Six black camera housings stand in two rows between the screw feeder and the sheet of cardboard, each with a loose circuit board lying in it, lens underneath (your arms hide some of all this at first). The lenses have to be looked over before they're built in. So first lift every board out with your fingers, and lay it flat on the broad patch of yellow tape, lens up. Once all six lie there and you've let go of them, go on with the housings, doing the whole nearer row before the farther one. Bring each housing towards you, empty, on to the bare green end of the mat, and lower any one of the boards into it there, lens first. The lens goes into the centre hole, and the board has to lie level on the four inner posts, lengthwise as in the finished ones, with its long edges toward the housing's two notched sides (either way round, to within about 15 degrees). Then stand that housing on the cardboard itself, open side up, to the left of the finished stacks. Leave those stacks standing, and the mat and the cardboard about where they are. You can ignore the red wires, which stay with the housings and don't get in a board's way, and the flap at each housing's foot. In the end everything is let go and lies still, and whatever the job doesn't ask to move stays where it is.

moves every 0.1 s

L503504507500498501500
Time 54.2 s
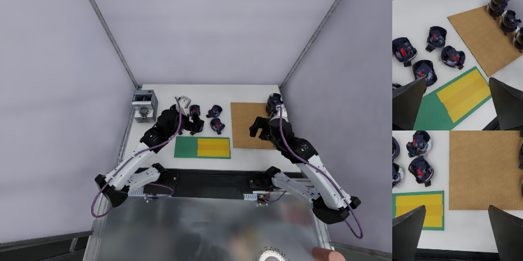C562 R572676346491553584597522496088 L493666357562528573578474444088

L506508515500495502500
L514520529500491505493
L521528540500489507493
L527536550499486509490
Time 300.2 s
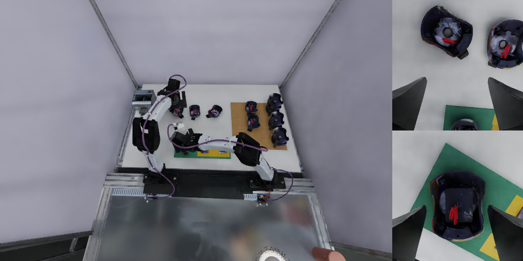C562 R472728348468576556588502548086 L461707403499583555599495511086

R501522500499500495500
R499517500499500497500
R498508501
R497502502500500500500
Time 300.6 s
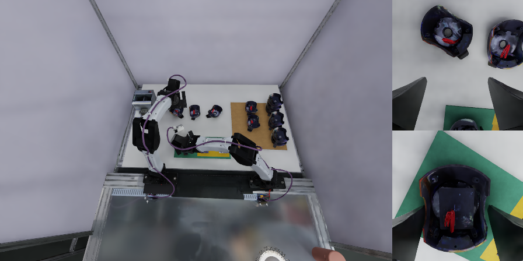C562 R473735347472579555588498548086 L461707403499583555599495511086

R496498502
R496497502
R496496502
R495495502
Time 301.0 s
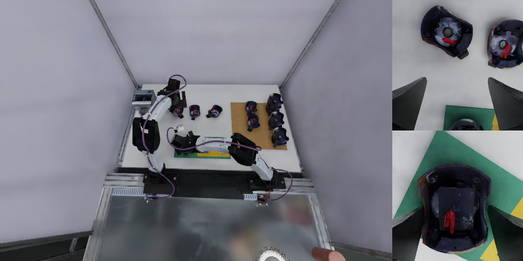C562 R473736347472579554588498548086 L461707403499583555599495511086

R495495502
R495495502
R495495502
R496494502
R496494502
R498496501
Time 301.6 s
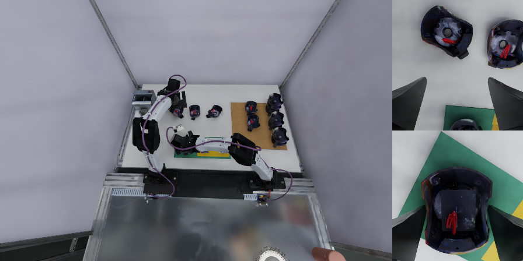C562 R472735348471579555588499548086 L461707403499583555599495511086

R499498501
hold
hold
hold
R501500500500500500477
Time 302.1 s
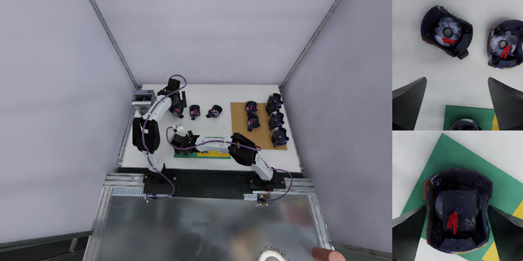C562 R472735348471578555588499548084 L461707403499583555599495511086

R501500500500500500477
R501500500500500500483
R500500500500500500490
R500500500500500500490
R500500500500500500490
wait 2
R502493499500500499490
R504486498499500498490
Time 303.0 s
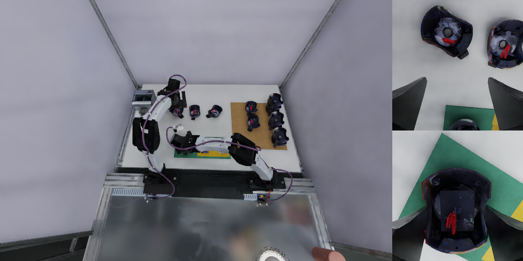C562 R472735348471579555588498548076 L461707403499583555599495511086

R505469498
R504453499
R503438501
R506429502501501503490
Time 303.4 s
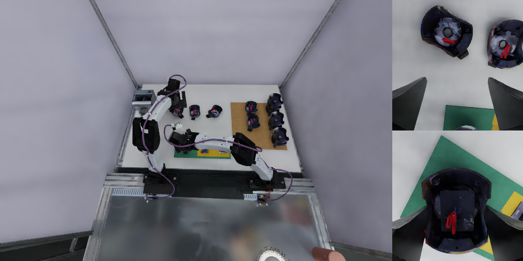C562 R472727348474580554588496548076 L461707403499583555599495511086

R528439505502504505490 L506503503
R549450507502507506490 L513506506501499500500
R572466508502510505490 L529514512
R582477514502512505490 L544523519
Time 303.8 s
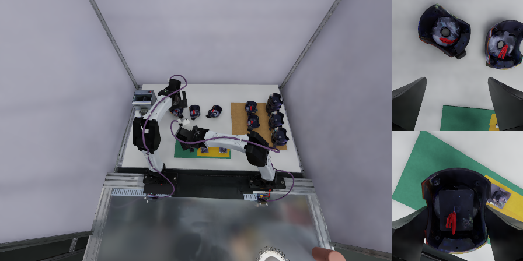C562 R487717347477581555589496545076 L463708404499584555599494512086

R583485518503514506490 L558531525
R581489517503514506490 L563531530
R578490516503513506490 L554521530504498501500
R577489515504512506490 L545513529505498500500
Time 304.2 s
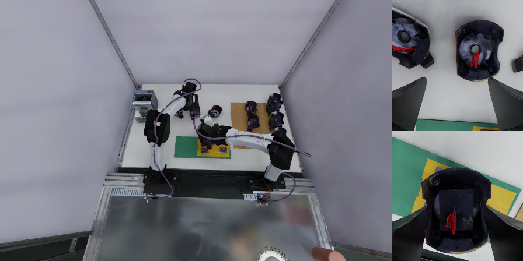C562 R514716351485581557595495532076 L481720408500586552599495509086

R577491514504511506490 L532506524506497500500
R578493512503510505490 L524505520505497500500
R577495511502509504490 L517503515504498501500
R577497510502508504490 L514502514504499501500
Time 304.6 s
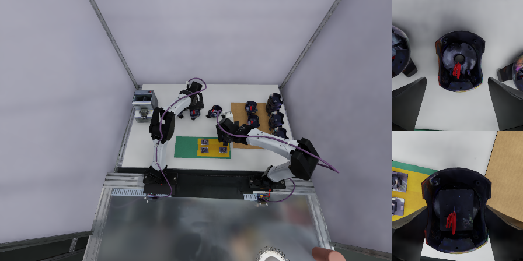C562 R540714355492580560599497517076 L487722412500585553599494511086

R577500509502507503490 L510501511504499502500
R577501508501506503490 L508500509503499502500
R575501509502505503490 L507499510504499502500
R574501510502505503490 L507500509503500501500
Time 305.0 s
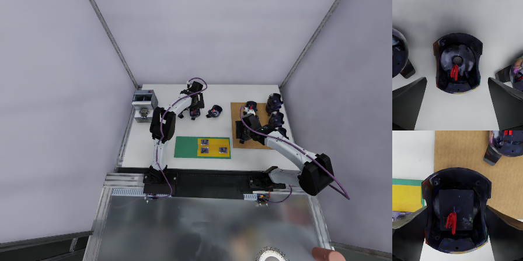C562 R567714358500580561600499502076 L488722412499585553599494511086

R566504510504503502490 L507500508503500501500
R558507511505502501490 L507500508503500501500
R537516510507498501490 L507500508503500501500
R521524510508497501490 L505499506
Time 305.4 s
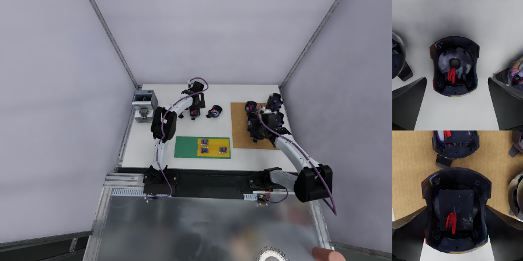C562 R587718360506579560600499492076 L489722414498584555599495511086

R506529508509495502490 L502499504
R499528508510495502490 L499498502
R497521510510496502490 L499499501
R498515510509497502490
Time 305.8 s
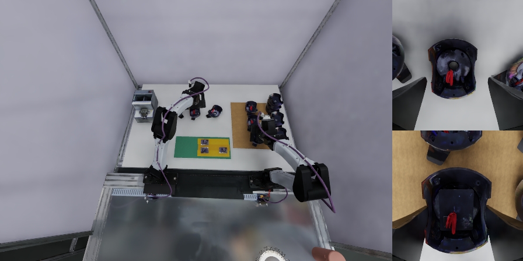C562 R588728359504578562600499495076 L489722414498583556599495511086

R498509510507498502490
R498506508506498502490
R499504506504499502490
R499503504504499501490
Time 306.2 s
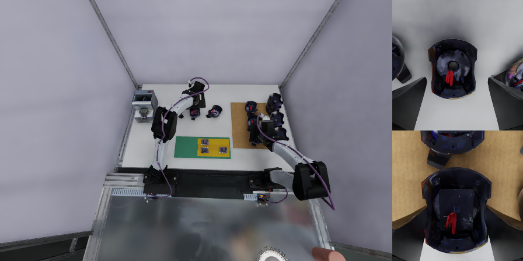C562 R587729360504576565600499495076 L489722414498583556599495511086

R499503503503499501490
R499503503503499501490
R499506502501498502490
R499510502499498501490
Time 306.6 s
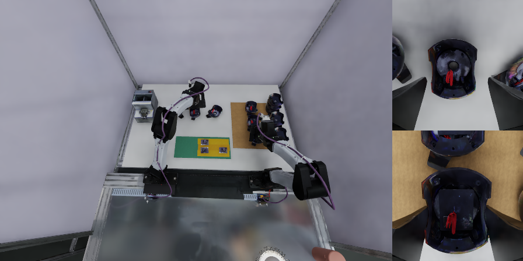C562 R587730360503576565600500495076 L489722414498583556599495511086

R499512501497499501490
R499512502497499501490
R499507503498499501490
R499503504
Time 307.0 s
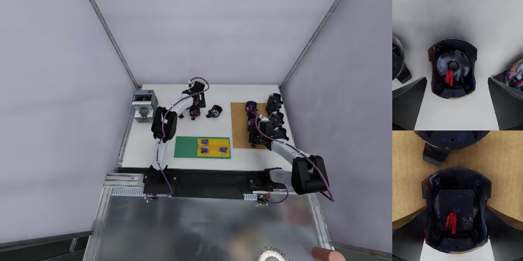C562 R588734359504579561600499495076 L489722414498583556599495511086

R499499505
R499497506
R499497506
R499497506
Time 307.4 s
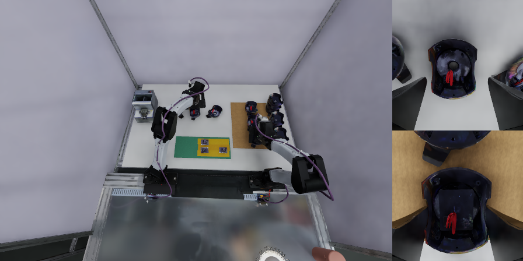C562 R587734360503579561600499496076 L489722414498583556599495511086

R500498505
R500498503
R500499502
hold
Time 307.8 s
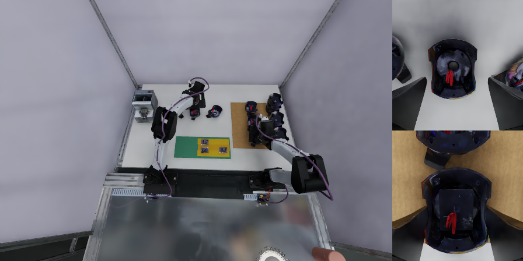C562 R587734361502578562600500496076 L489722414498583556599495511086

hold
hold
hold
R500500499499500500514 L498505500498500501500
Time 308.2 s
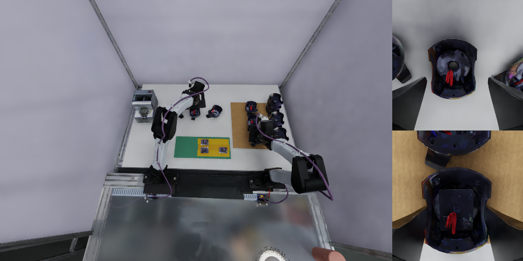C562 R587734361502578562600500496076 L489722414498583556599495511086

R500501499499500500513 L496511501497500502500
R500500499499500500512 L496519501496500502500
L496526501494500503500
L497527501494500503500
